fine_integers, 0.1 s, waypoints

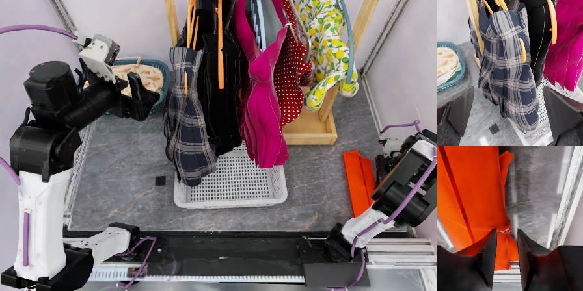R 196 -490 48, 16 1 -99, -6 -100 -2, 24. L 252 202 478, 84 -49 -26, -48 -87 8, 85. Camera -182 9 969, 51 3 -86, 1 -100 -3
19645,-49032,4814,-31114,918,-2558,2378,25179,20237,47811,21803,-4972,16434,8540

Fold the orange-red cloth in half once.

19636,-48032,10814,-30903,859,-4548,6449,25179,20235,47825,21798,-4975,16439,8540
